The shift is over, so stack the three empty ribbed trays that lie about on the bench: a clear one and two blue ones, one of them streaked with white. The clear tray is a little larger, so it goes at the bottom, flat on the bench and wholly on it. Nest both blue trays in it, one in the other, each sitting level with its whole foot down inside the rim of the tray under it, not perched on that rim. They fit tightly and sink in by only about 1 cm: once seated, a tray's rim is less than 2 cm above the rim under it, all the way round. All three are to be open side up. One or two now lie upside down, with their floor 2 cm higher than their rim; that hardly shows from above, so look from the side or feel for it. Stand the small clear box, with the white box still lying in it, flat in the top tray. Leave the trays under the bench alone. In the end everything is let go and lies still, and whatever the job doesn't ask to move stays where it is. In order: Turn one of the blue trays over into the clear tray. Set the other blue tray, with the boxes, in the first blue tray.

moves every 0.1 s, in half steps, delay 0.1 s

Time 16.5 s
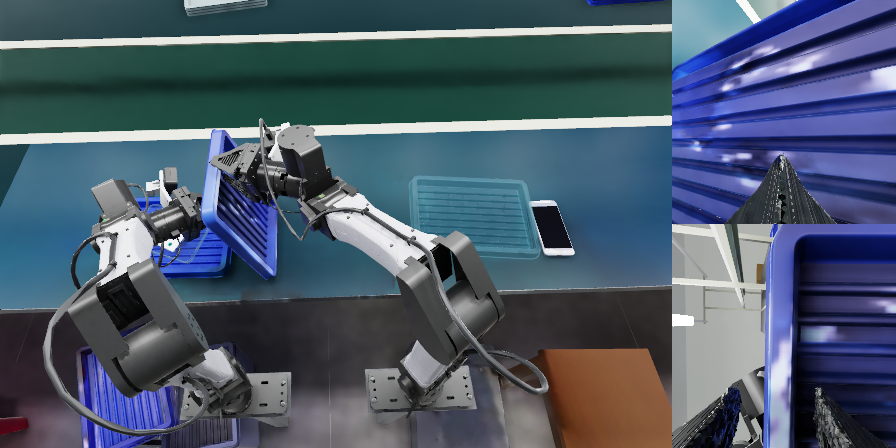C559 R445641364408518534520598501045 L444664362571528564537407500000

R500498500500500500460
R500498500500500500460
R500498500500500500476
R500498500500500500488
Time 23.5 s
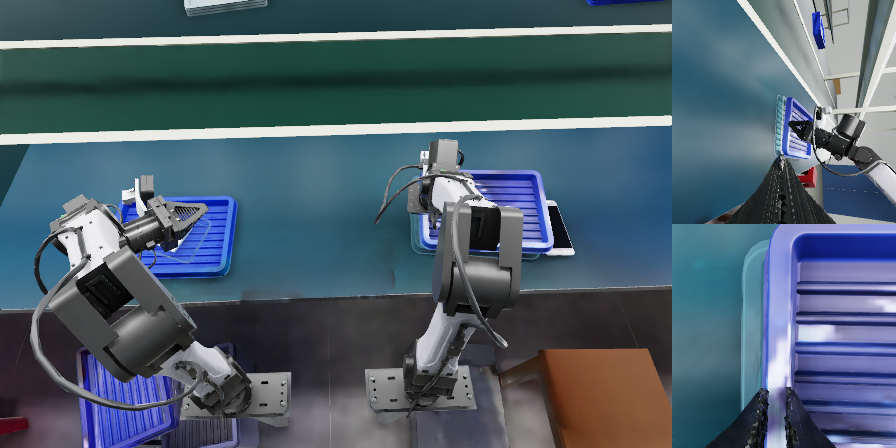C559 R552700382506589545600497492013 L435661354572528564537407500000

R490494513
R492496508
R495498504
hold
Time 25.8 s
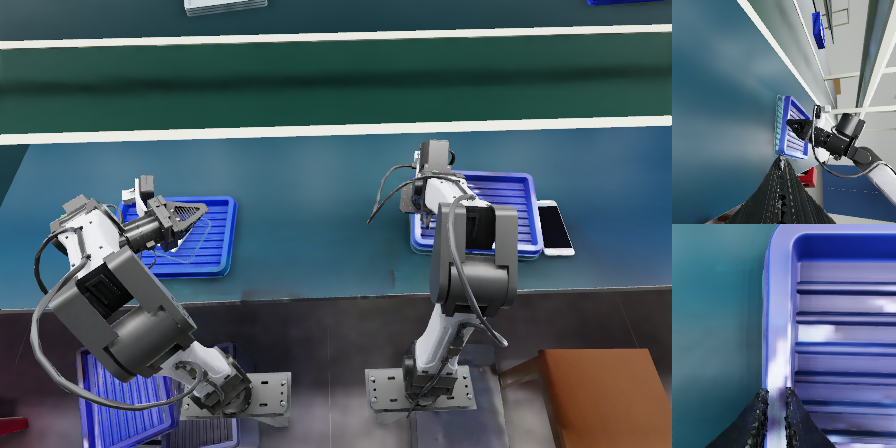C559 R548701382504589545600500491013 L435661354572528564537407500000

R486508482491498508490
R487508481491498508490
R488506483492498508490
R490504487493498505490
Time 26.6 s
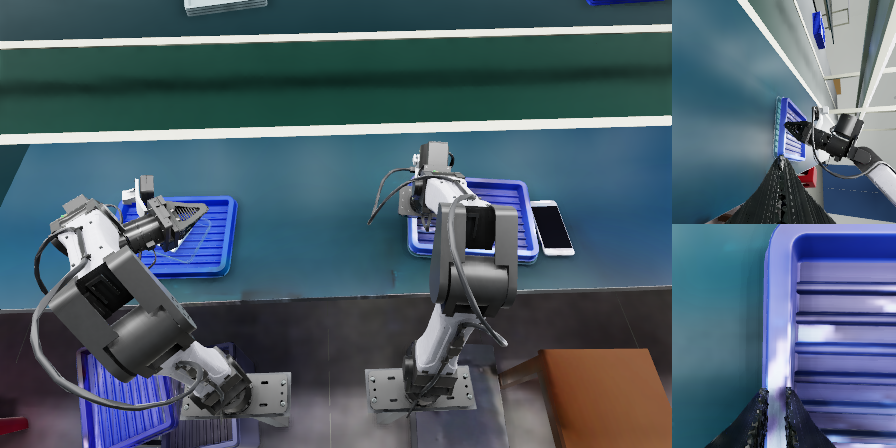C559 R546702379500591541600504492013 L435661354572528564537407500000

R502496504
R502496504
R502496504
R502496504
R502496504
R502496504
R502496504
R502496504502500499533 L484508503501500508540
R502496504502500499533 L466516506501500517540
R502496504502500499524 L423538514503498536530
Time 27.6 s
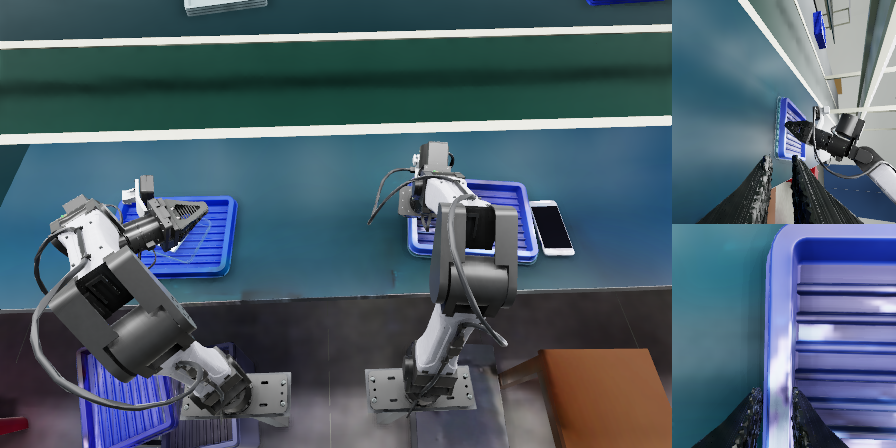C559 R546702379500591541600504492032 L435662354571529564538408499027

R502494504 L387554521503496551507
R502480505506500499500 L360574524502494565500
R501466508508500499500 L349586525502496574500
R502438510513500499500 L340588529503498582500
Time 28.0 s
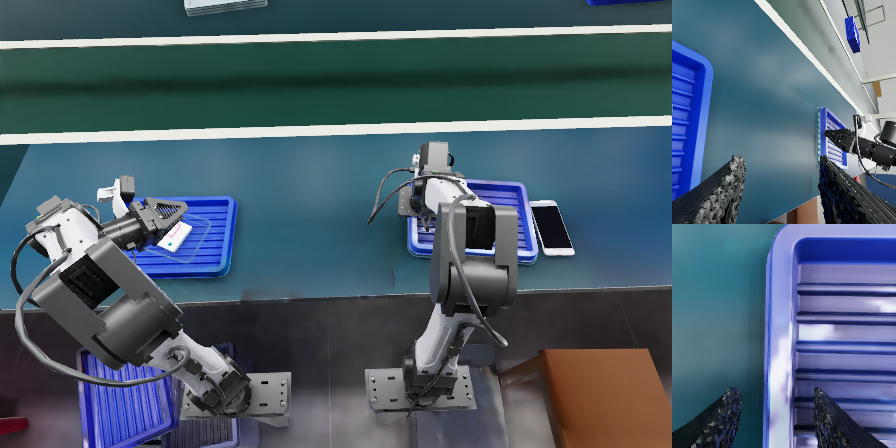C559 R546702379500591541600504492044 L419668356560543567559419500045

R503412512515500500500 L331588533505498585500
R503396512517500499500 L325588535506496587500
R502396510513500499500 L322588537506496587500
R503424501506500499500 L316584539506496589500
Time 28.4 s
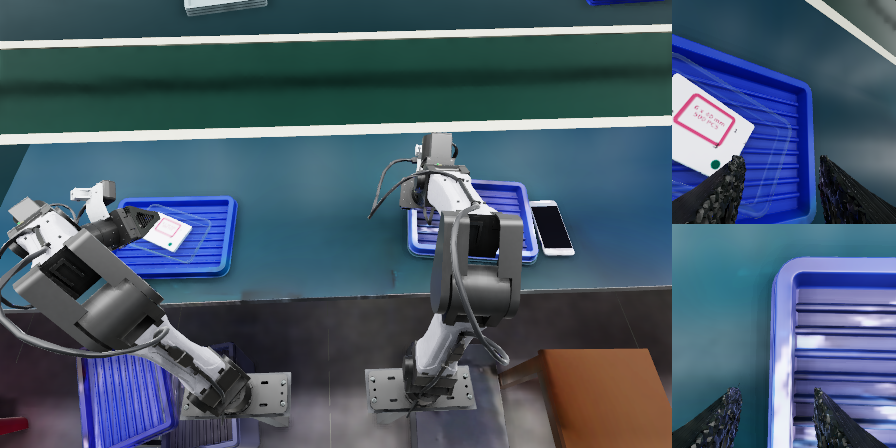C559 R546692381500589546600504492044 L397681359539561569584446501045

R501450493 L312580539507496591500
R501470488 L328566536508496582500
R502476490 L347554535508496573500
R503472497 L385530531506496554500
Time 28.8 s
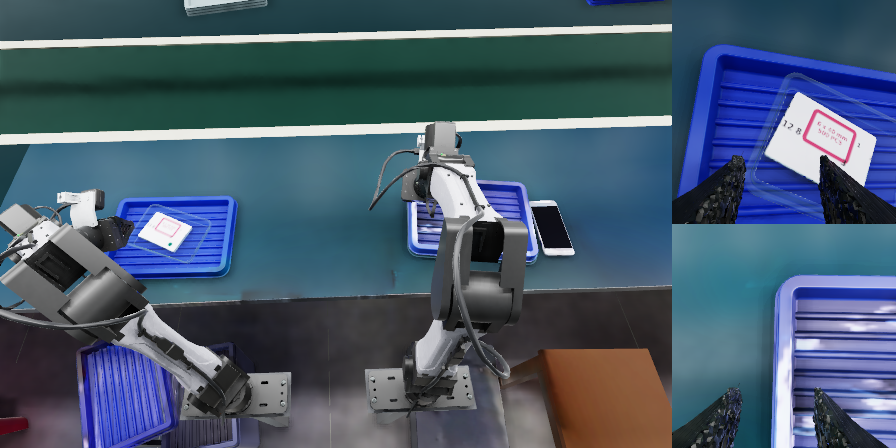C559 R546688381500589546600504492044 L376694362513570570598480501045

R503470501506500499500 L417514525506498539500
R503470503506500499500 L441502519505498526500
R503472503506500499500 L455502517504498518500
R503482503 L464506513503498512500
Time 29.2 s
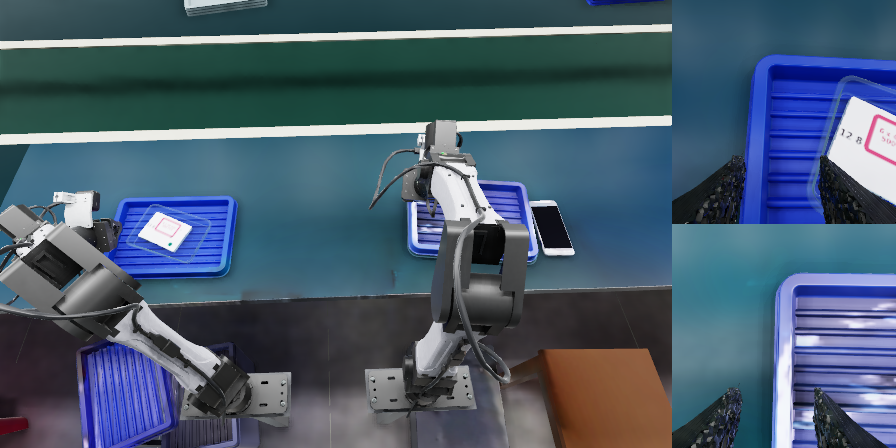C559 R546685381500589546600504492044 L368696364502570571600495501045

R503496501 L468506512502498510500
R504504498 L470508511501498508500
R502504499 L470508511501498508500
R502504499 L475508509502498505500
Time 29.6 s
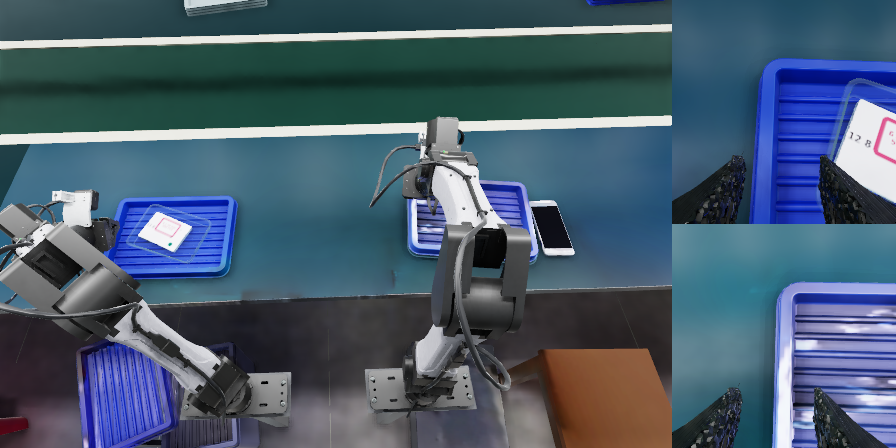C559 R546683381500588548600504492044 L366696365500570572600498501045

R500504500 L485504505
L492500501
L496498502
hold
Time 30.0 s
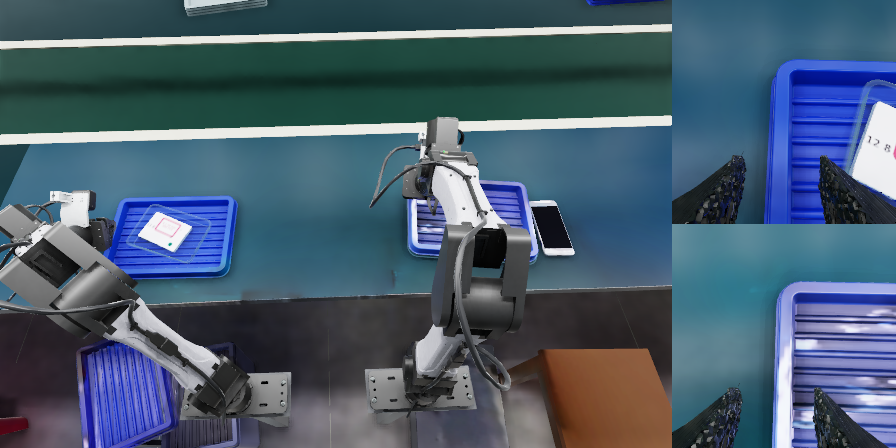C559 R546683381500588548600504493044 L363697366498569572600500502045

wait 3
L502510499
L500520500
L500540500
L501556497
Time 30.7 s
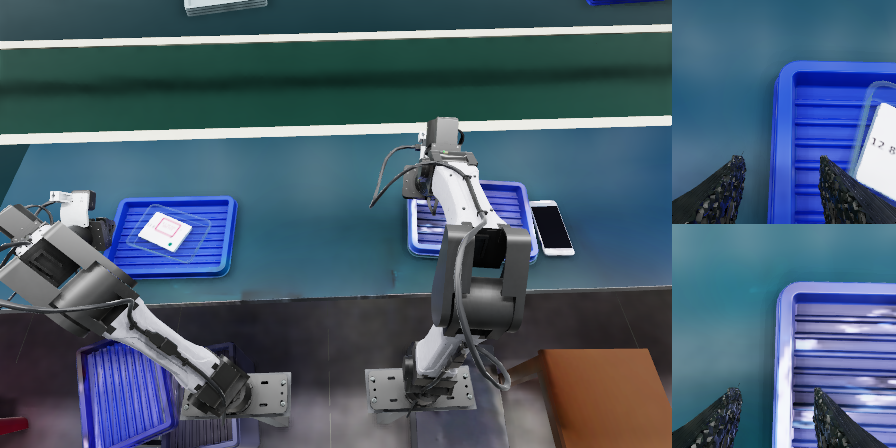C559 R546683381500588548600504493044 L363698366498569572600501502045

L503558497
L508558494
L512544493
L512532493
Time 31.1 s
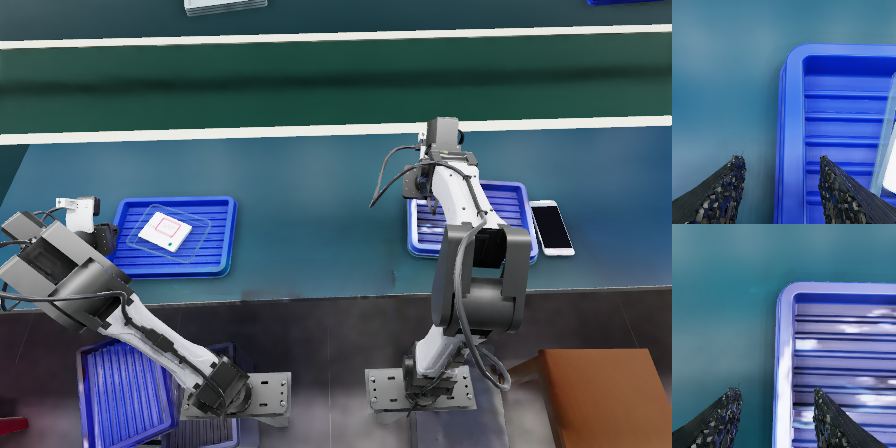C559 R546683381500588548600504493044 L361705367497569573600501503045

L512520493
L512518493
L516520491
L518520490
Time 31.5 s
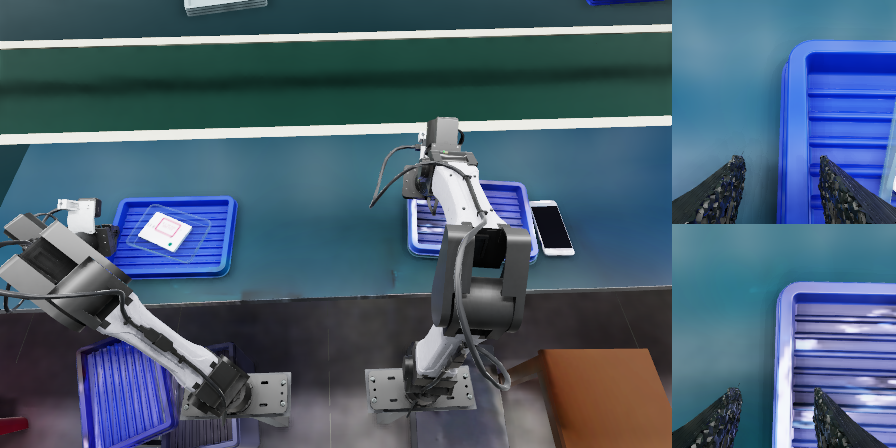C559 R546683381500588548600504493044 L361706367497568573600502503045

L518520490498502495500
L518520490496502495500
L516518491
L510510493
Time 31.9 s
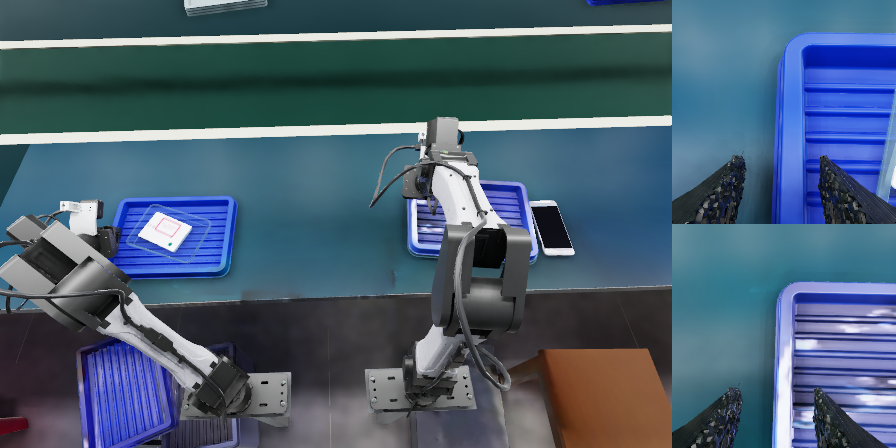C559 R546683381500588548600504493044 L362707366497568573600502502045

L507506497
hold
hold
L502500499499500498460
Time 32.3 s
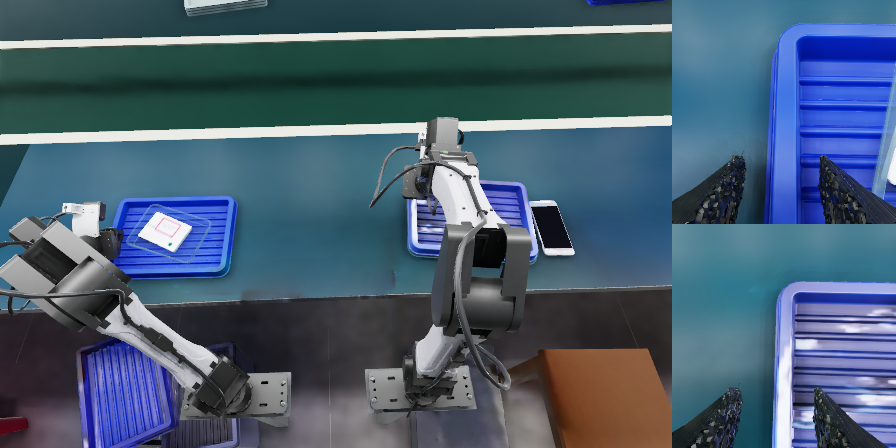C559 R546684381500588547600504493044 L363708366498569572600501502045

L502500499499500498460
L502500499499500498476
L502500499499500498487
L502500499499500498487
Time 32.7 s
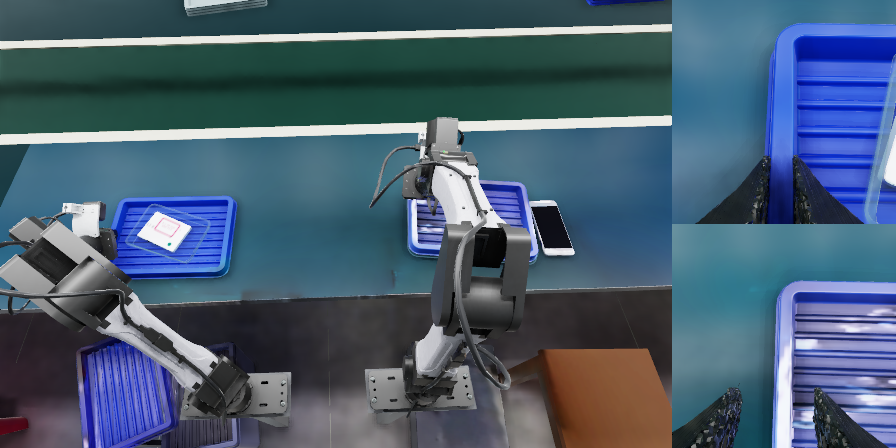C559 R546684381500588547600504493044 L363708366498569572600501502014

L502500499499500498487
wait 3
L500498500
L498484501503500501490
L496470502504500505490
L495442504505500507490
L493416505507500510490
L493396505507500510490
L491378508509500511490
L484380514510500513490
L484392514512500512490
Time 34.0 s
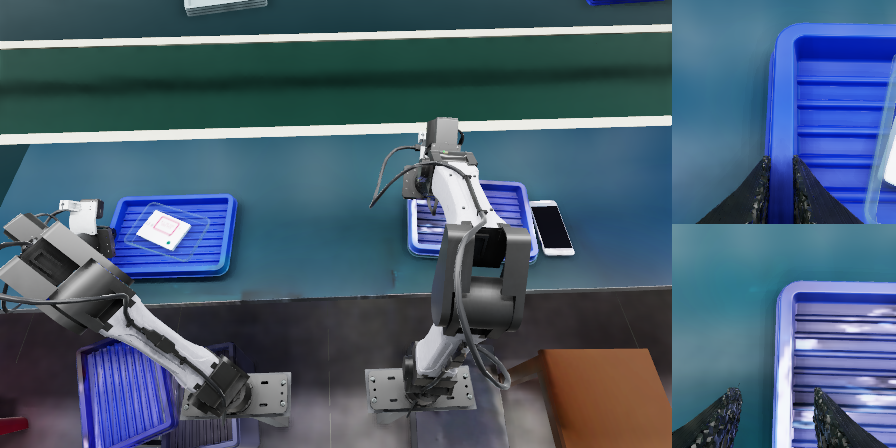C559 R546684381500588547600504493044 L364703365499570571600500502014

L490414511511500510490
L492428508508500509490
L491432508509500511490
L488430512512500512490
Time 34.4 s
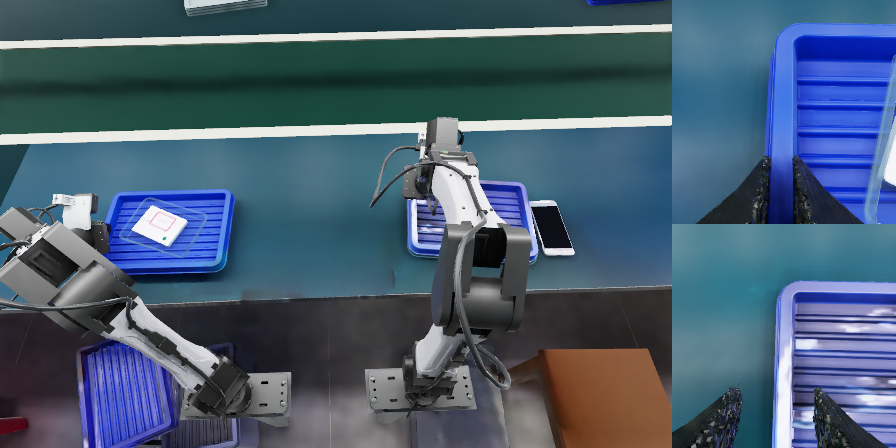C559 R546684381500588547600504493044 L364700365499570571600499502014

L486428513513500514490
L486428513513500514490
L486432513512500512490
L488448512508500509490
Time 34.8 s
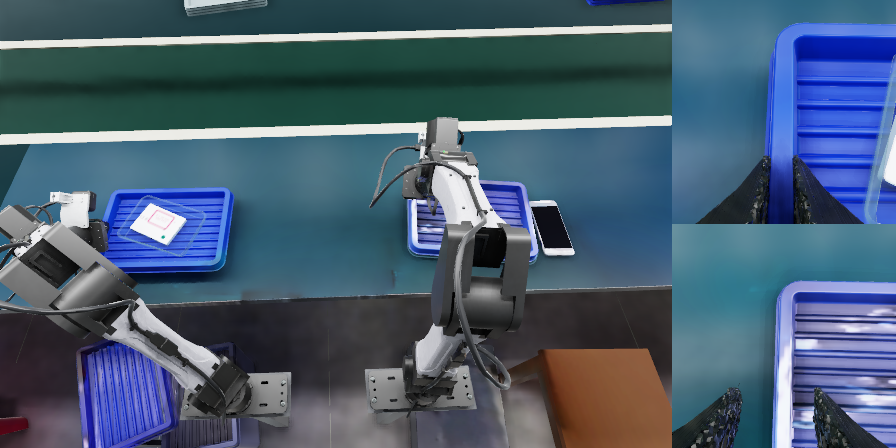C559 R546684381500588547600504493044 L363696365498569572600502502014

L494476507506500504490
hold
L506510499
L506510499
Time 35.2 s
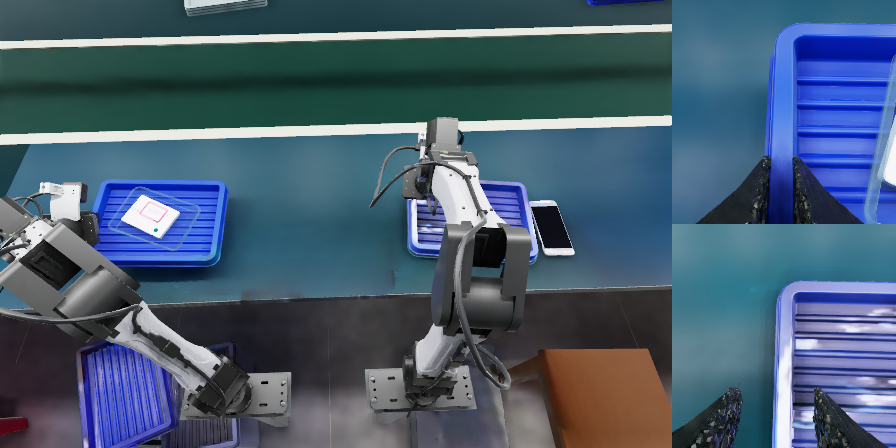C559 R546684381500588547600504493044 L361690367494567574600507502014

L506510499
L506510499
L506510499
L504510500
L502508499
L498504501
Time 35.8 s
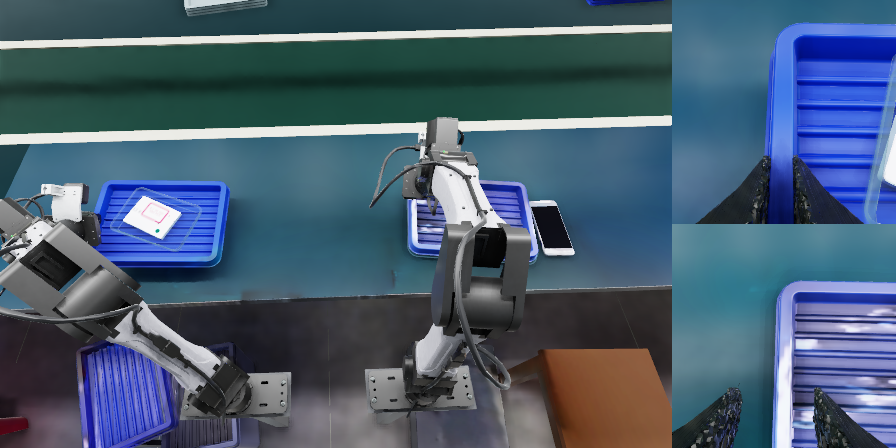C559 R546684381500588547600504493044 L362691366495567574600505501014

hold
hold
L498504501
L500504500
L500504500
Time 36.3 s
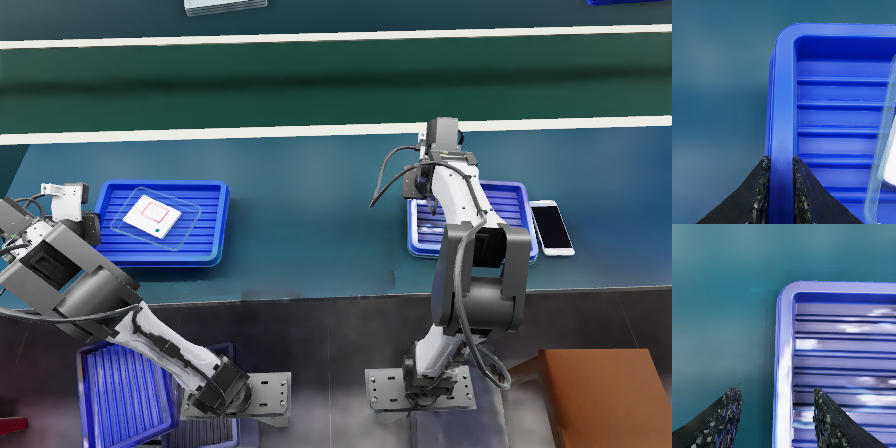C559 R546684381500588547600504493044 L362690367495566575600505502014

L500504500
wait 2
R511500484500504500500 L516494502
R523500468500508500500 L531484502
R549498428497516499500 L572456505499502498490
R573494392497524499500 L603420510
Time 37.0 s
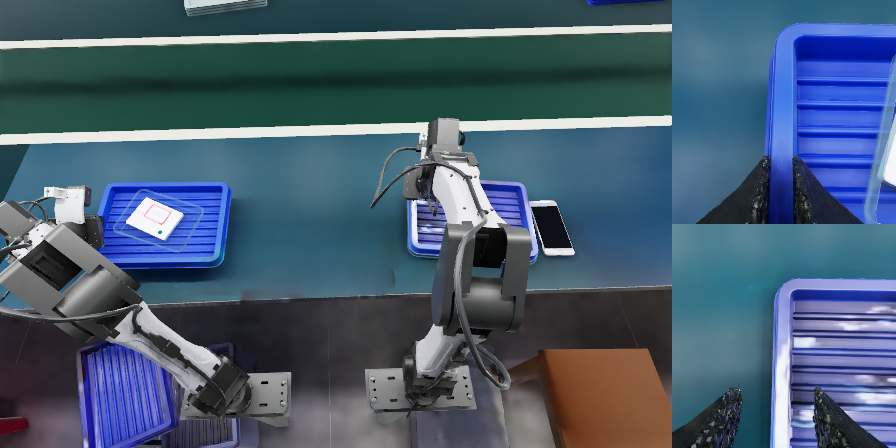C559 R547685380500589546600504491044 L364693365497567574600502502014

R588482367501530497500 L631392519504504505490
R592478357500530496500 L643394518
R588490348494528496500 L648430509
R584500343488528499500 L652464503494494496490
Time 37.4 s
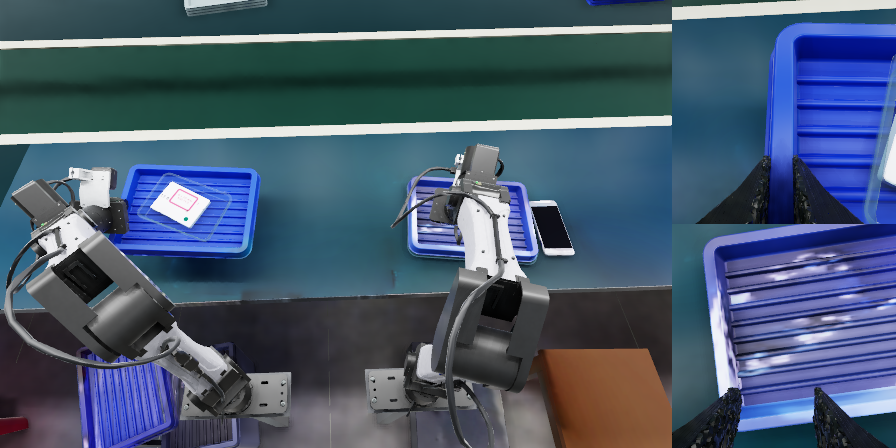C559 R563682362510588547596503474044 L385678369500564577600504497014

R579506341487526501500 L651484501494492496490
R573510339487524501500 L646484504497490497490
R560510353487518501500 L641478508501488502490
R544512371488514503500 L635472515504488505490
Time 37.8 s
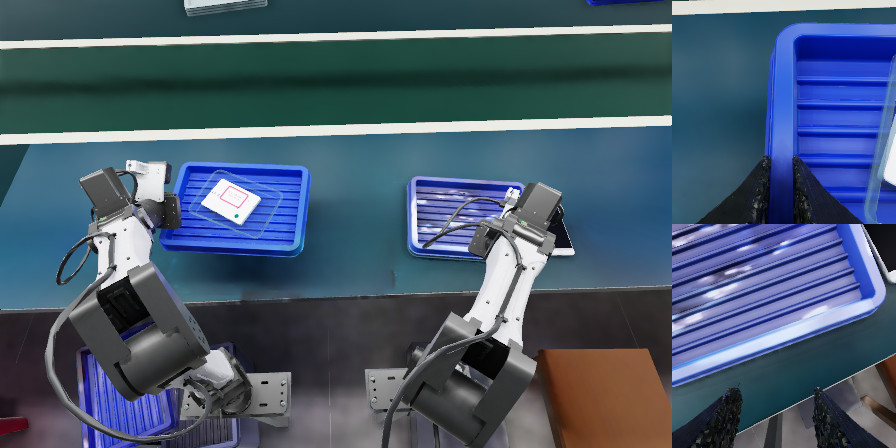C559 R581680339521588543589501454044 L414677369507567574600498492014

R516514412489504505500 L632474516507486506490
R496516441492498506500 L628478518507484506490
R479516468493492505500 L625480517509482505490
R475514478496492506500 L623478520511480504490
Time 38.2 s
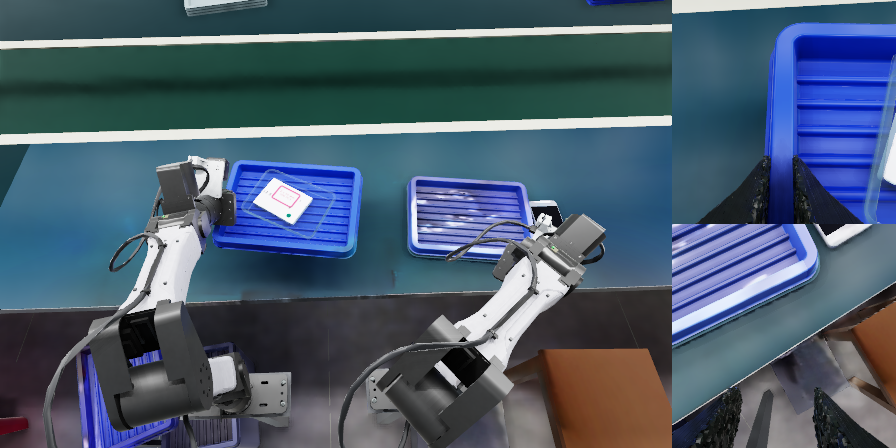C559 R588680327524589538585499448044 L443677371511568572599497488014

R476512480496496506500 L621472521512478503490
R478512479496498506500 L621468526514478502490
R479512481495498504500 L622468529514476502490
R479510481495498504500 L624466539516476502490
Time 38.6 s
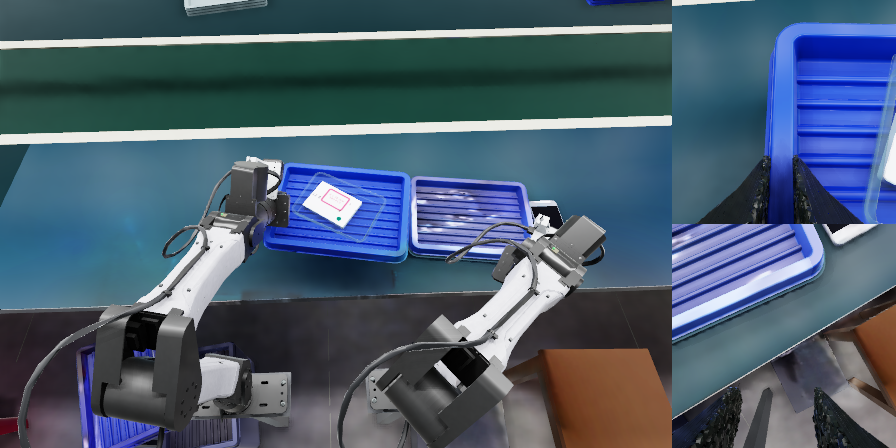C559 R587680327523589538586499450044 L469678370514570570599496485014

R482508484 L628460547518476501490
R489506490 L629456546520476500490
R495504493 L631462545520478500490
R498504496 L633470540518478501490
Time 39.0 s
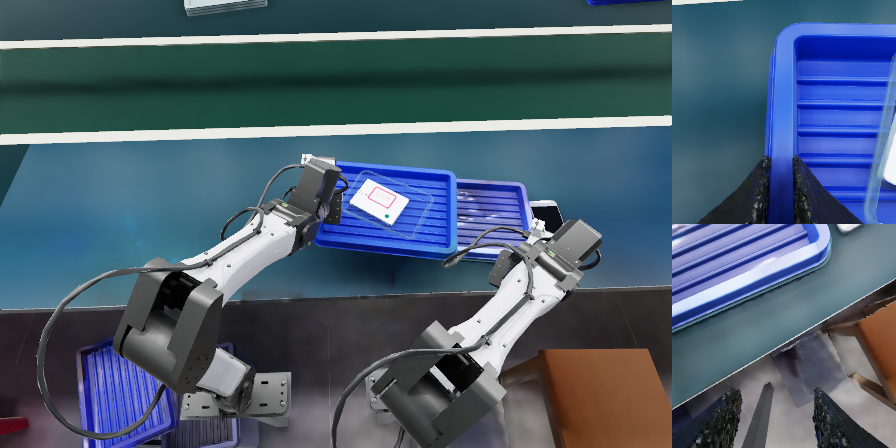C559 R585681325521590537587500450044 L495678372514569571599496485014

R500500500 L633480535515480500490
L635486533513480501490
L631496530514482502490
L631504530514482502490
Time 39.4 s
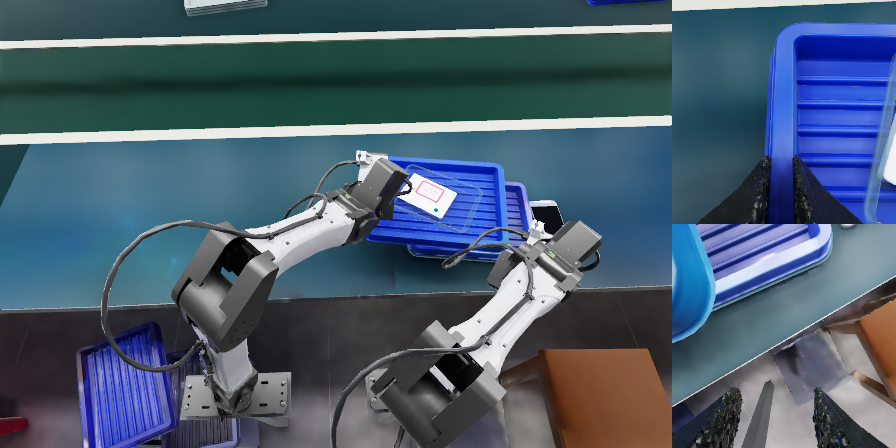C559 R585682325521591537587500450044 L521679376516567572599493485014

L627520525513484505490
L624532524513484505490
L601534521513484505490
L581530519511484506490
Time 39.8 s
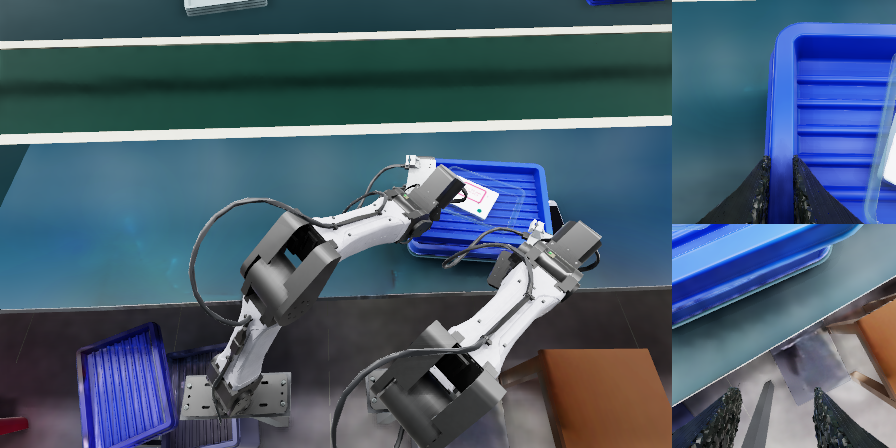C559 R585682325521591537587500450044 L546686378517566573598491485014

L540510517512484508490
L515492520514484507490
L496482515514486507490
L491478515514486507490
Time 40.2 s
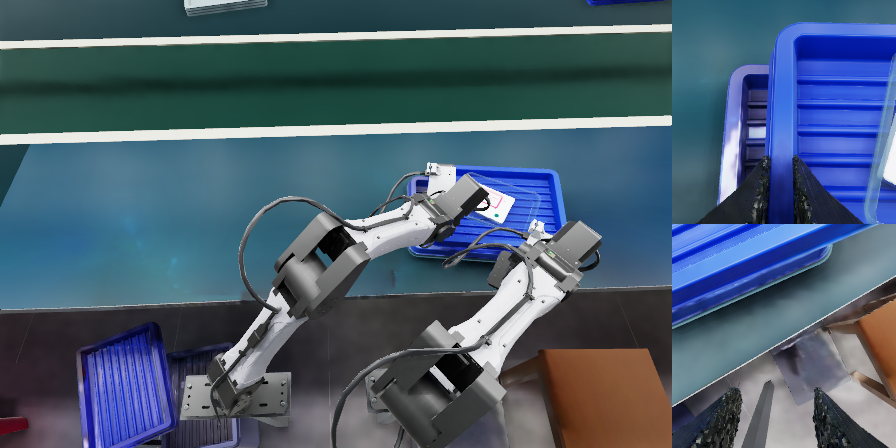C559 R585682325521591537587500450044 L555692379516567573599491486014

L493482514514488507490
L493482514514488507490
L493482514514490507490
L493482514514490507490
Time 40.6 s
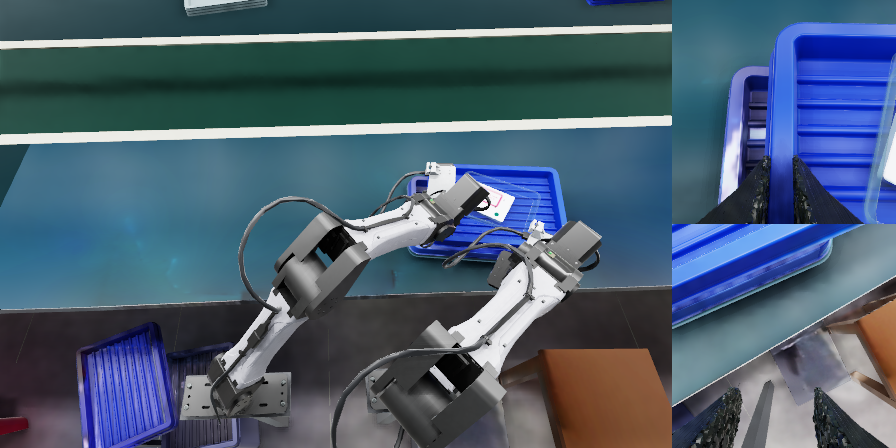C559 R585682325521591537587500450044 L555691379516566573599491487014

L494484511512490508490
L495488509510492507490
L493494505507494506490
L490500502504496505490
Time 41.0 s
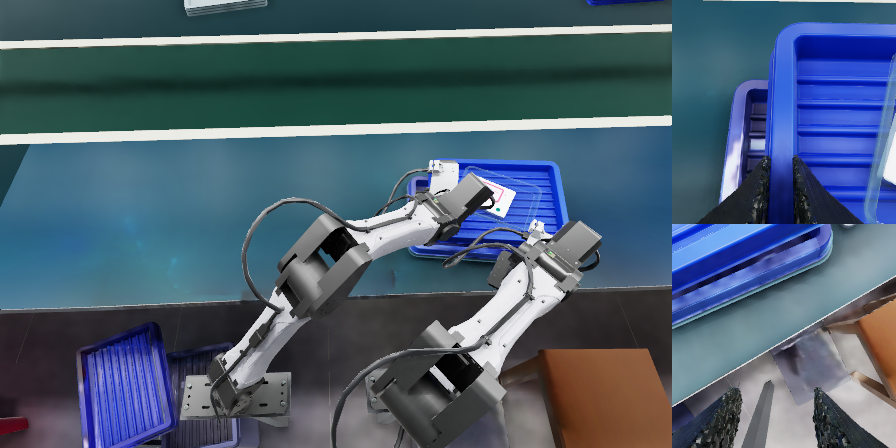C559 R585682325521591537587500450044 L556689380513563576599492489014

L490502502
L494504501
L496504500
L497506499
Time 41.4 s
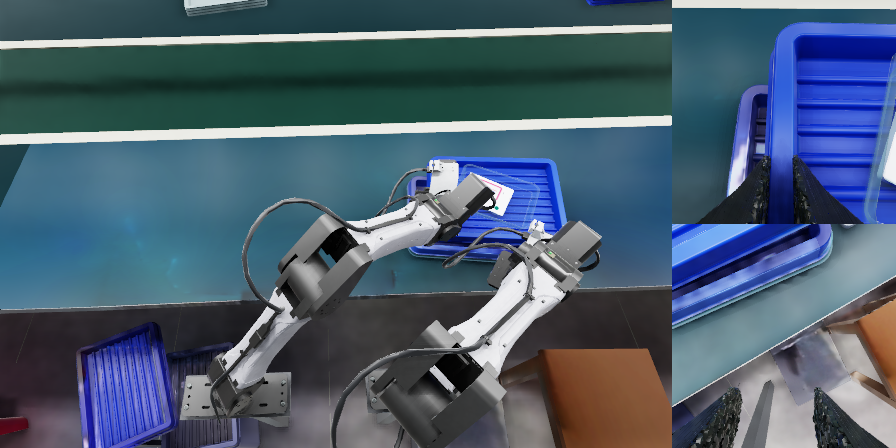C559 R585682325521591537587500450044 L555688381511562578599494491014

L497506499
L497506499
L497506499
L497506499
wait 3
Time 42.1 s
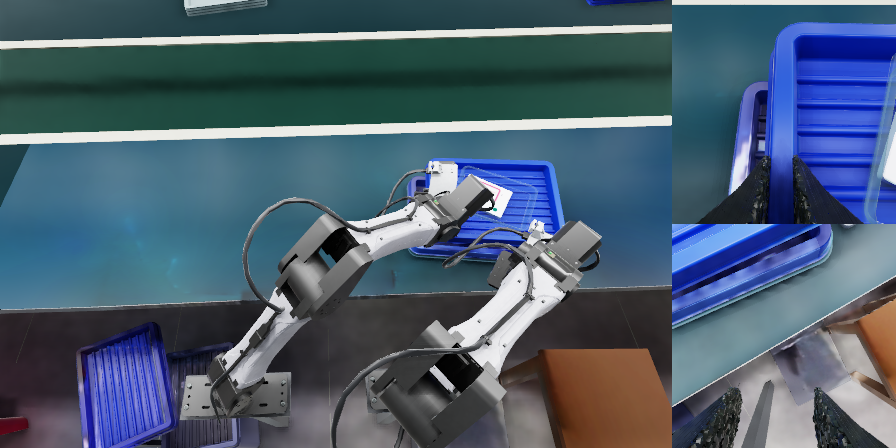C559 R585682325521591537587500450044 L554690380510562578599495491014

L502496499
L502496499
L503496501
L504494500
L504494500
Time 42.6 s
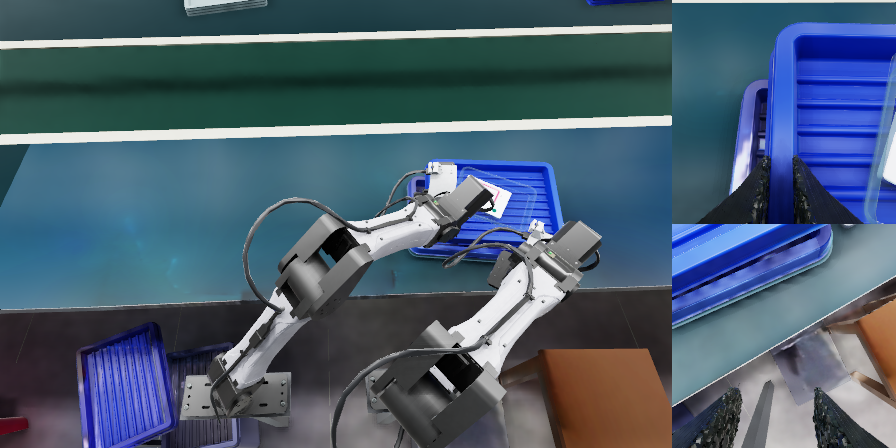C559 R585682325521591537587500450044 L554690380510563577599495491014

L504494500
L497498503
L493502503
L481510506
L472512510
L470508516502500495490
L476492519505498491490
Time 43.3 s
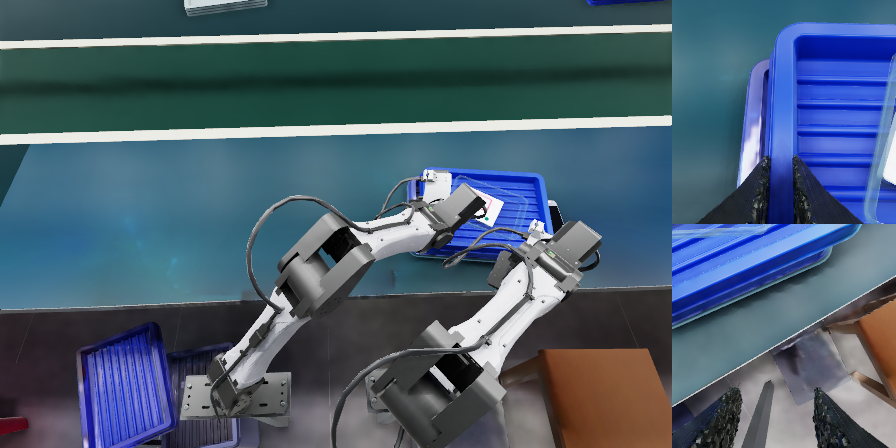C559 R585682325521591537587500450044 L551697379508565576600498490014

L490478517506498489490
L491476515508498492490
L490476513507498495490
L490480511507498495490
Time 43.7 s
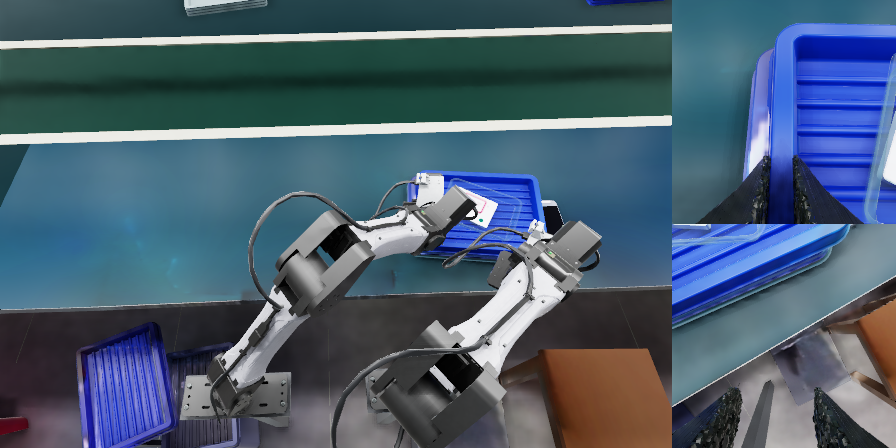C559 R585682325521591537587500450044 L550700380510565576599496490014

L490484511505498496490
L490486511505496496490
L490486511
L489488509
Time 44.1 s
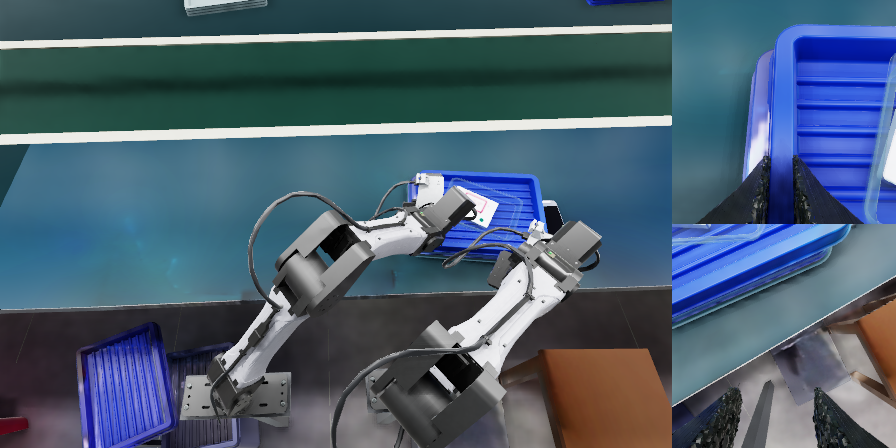C559 R585682325521591537587500450044 L550700380511564576599495490014

L489488509
L489488509
L489488509
L489488509
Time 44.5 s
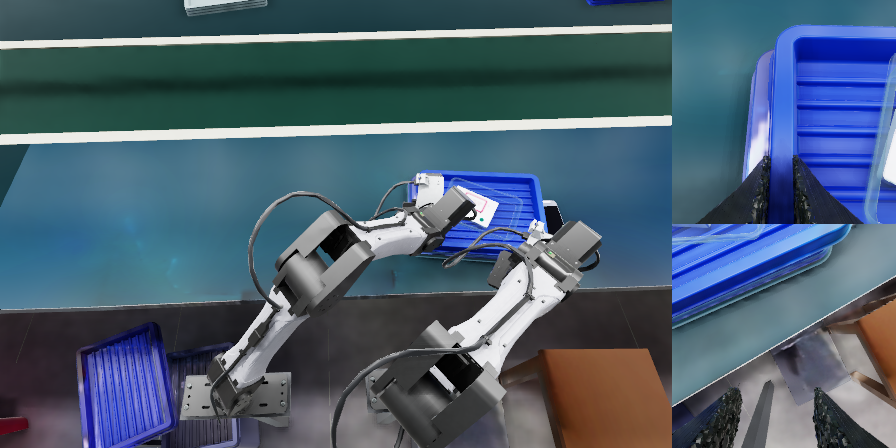C559 R585682325521591537587500450044 L550700380511563577599494490014

L489488509
L488488507
L488488507
L490488507
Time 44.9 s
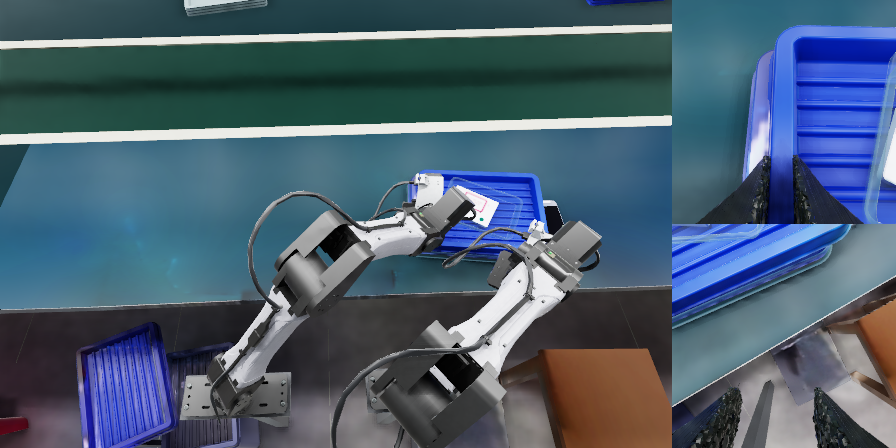C559 R585682325521591537587500450044 L550700381512563577599494490014

L492488508
L497488503
L502488499
L505490496
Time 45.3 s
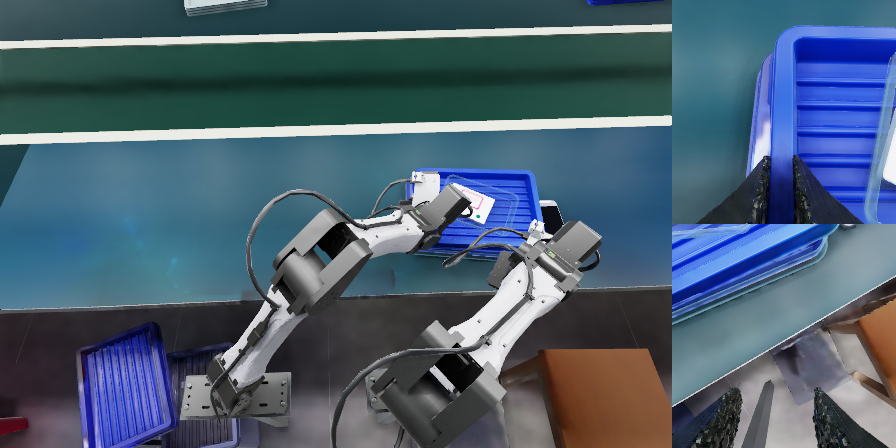C559 R585682325521591537587500450044 L548700382511563577599494491014

L505490496
L505490496
L505492496
L507494495
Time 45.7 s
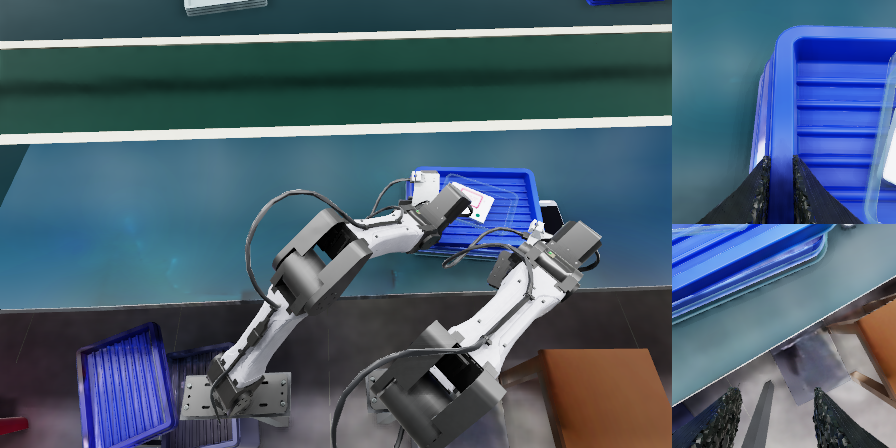C559 R585682325521591537587500450044 L548699382510562578600494492014

L507498495
L507500495
L505502498
L504500498
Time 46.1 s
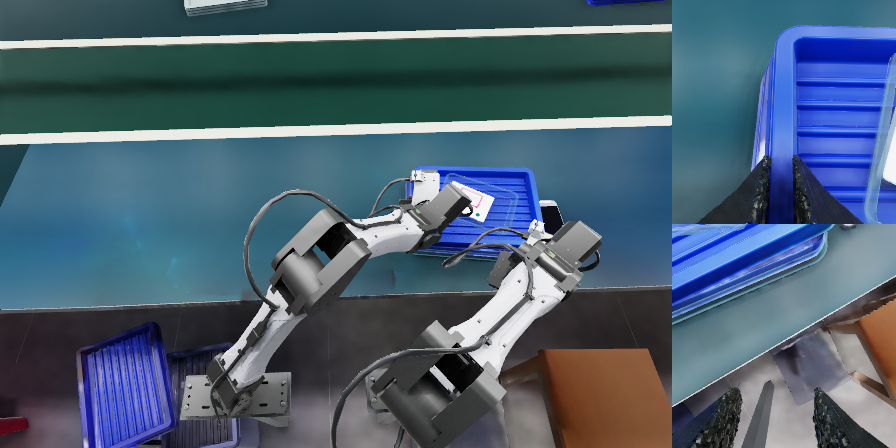C559 R585682325521591537587500450044 L548699382510562578600494492014

L504498500
L504498500
L504500500
L504500500
L504498500
L504500500
L504498500
L504498500
L504500498
L505500496501502497490
L503502492
L501502487
L496504482497502499490
L492508477
L487512480494502501490
L483518481493502503490
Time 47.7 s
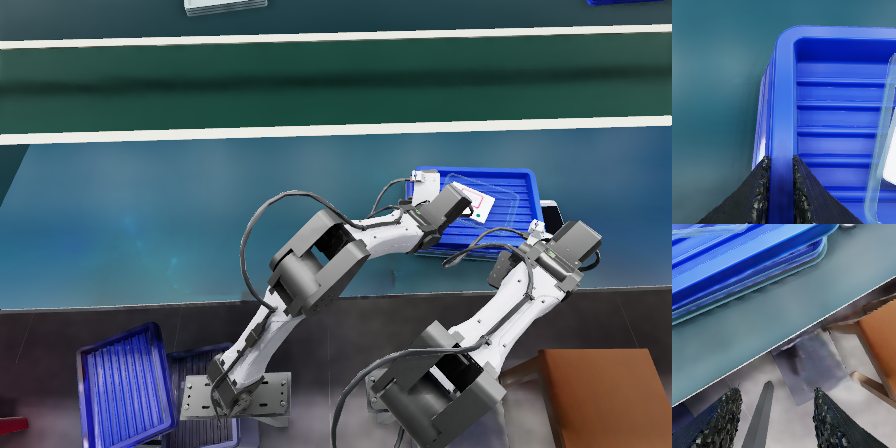C559 R585681325521591537587500450044 L547698381510562578599494492014

L480520485493502505490
L476524484492500508490
L474524485491500510490
L474524485492500512490
